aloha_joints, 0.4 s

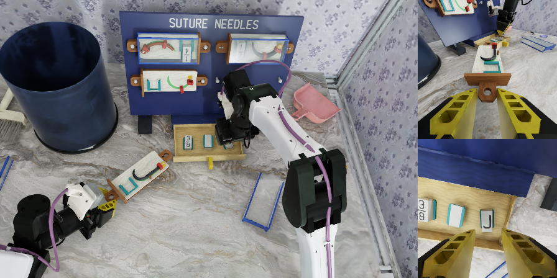R joints 17 132 114 -61 0 1, 473 -165 53, 18 4 -98, 26 -97 1, 39. L joints -13 91 10 58 34 13, 291 152 58, 63 -69 -35, -73 -68 1, 28. Camera -1 2 841, 51 -11 -85, -4 -99 11
[-0.224, 1.595, 0.168, 1.008, 0.590, 0.227, 0.30, 0.289, 2.312, 1.997, -1.070, 0.006, 0.019, 0.42]

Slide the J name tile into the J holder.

[-0.224, 1.595, 0.168, 1.008, 0.590, 0.227, 0.15, 0.294, 2.314, 1.916, -0.956, 0.014, 0.022, 0.42]
